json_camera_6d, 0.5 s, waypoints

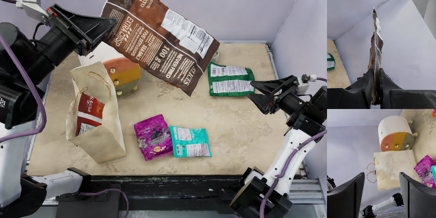R 290 -63 770, -57 -63 53, 14 56 82, 57. L -120 -187 518, 62 -75 25, 31 -5 -95, 9. Camera 972, 0 -48 -87
{"right": {"position": [0.290, -0.063, 0.770], "rotation": [0.811, -0.536, 0.235, 0.136, 0.563, 0.815], "gripper": 0.057}, "left": {"position": [-0.120, -0.187, 0.518], "rotation": [-0.723, -0.661, -0.203, 0.314, -0.052, -0.948], "gripper": 0.009}}

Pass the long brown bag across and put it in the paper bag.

{"right": {"position": [0.289, -0.058, 0.779], "rotation": [0.809, -0.544, 0.221, 0.161, 0.568, 0.807], "gripper": 0.058}, "left": {"position": [-0.191, -0.110, 0.469], "rotation": [-0.454, -0.618, -0.642, 0.693, 0.208, -0.691], "gripper": 0.002}}
